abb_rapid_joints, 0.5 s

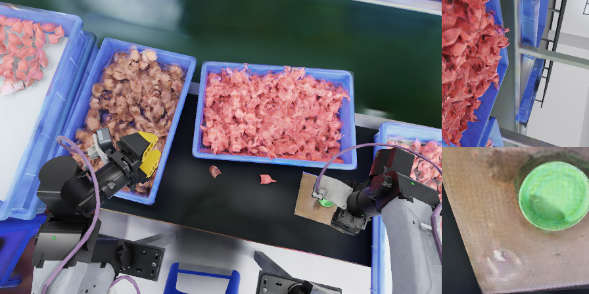R joints -14 89 57 -61 1 -88, 232 -291 76, -7 0 -100, 96 -28 -6, 58. L joints 11 37 24 -10 41 -85, 261 171 213, 81 -51 -30, 35 0 94, 49. Camera 150 1 772, 24 5 -97, 21 -98 0
T_ROB_R: MoveAbsJ [-13.7,89.1,56.7,-61.3,1.1,-87.6], vmax, fine, tool0;
T_ROB_R: g_MoveTo 57.9;
T_ROB_L: MoveAbsJ [11.3,37.4,23.6,-9.8,41.0,-84.6], vmax, fine, tool0;
T_ROB_L: g_MoveTo 49.2;

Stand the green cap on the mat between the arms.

T_ROB_R: MoveAbsJ [-9.8,90.5,56.7,-56.8,0.0,-87.2], vmax, fine, tool0;
T_ROB_R: g_MoveTo 58.4;
T_ROB_L: MoveAbsJ [11.4,37.5,23.4,-15.5,41.4,-84.4], vmax, fine, tool0;
T_ROB_L: g_MoveTo 49.8;
